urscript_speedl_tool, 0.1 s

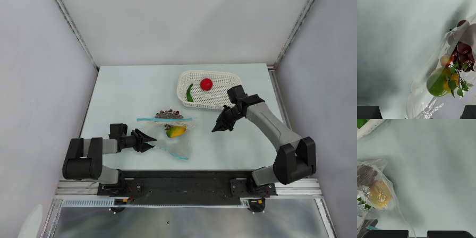R 134 808 404, -43 89 14, 75 44 -49, 0. L -153 909 385, 77 53 36, 25 -77 59, 31. Camera 955, -3 87 50, 100 3 0

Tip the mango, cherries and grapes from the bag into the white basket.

speedl(in_tool([0.018, -0.018, -0.025, 0.06, 0.02, -0.04]), a=5) # right
rq_move(255) # right
speedl(in_tool([0.002, 0.030, -0.012, -0.05, 0.01, 0.07]), a=5) # left
rq_move(255) # left
